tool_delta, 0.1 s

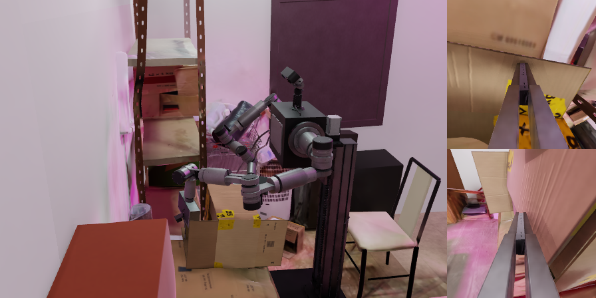R 111 828 1579, -9 25 -96, -99 -8 7, 0. L -154 930 1489, -10 99 6, -35 -9 93, 0. Camera 1033, 0 34 94, 100 0 0

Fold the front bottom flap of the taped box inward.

R498504501499500500500 L499499502501500501500
